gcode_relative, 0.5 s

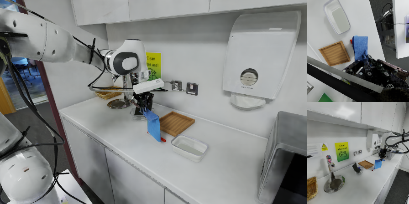R 497 -25 205, 9 -3 -100, -94 32 -9, 9. Camera 28 -549 569, 66 64 -41, 69 -72 -2

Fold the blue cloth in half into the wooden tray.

G91 G1 X0.8 Y0.5 Z1.0 A0.0 B-0.1 C0.3 S0.1
